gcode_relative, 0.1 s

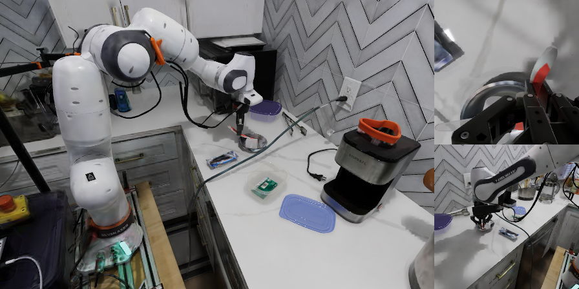R 577 153 57, -2 3 -100, 52 86 2, 13. Camera 116 -560 583, 36 74 -58, 89 -45 -2

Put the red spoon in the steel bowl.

G91 G1 X0.6 Y-0.5 Z-1.8 A0.0 B0.0 C0.0 S0.0
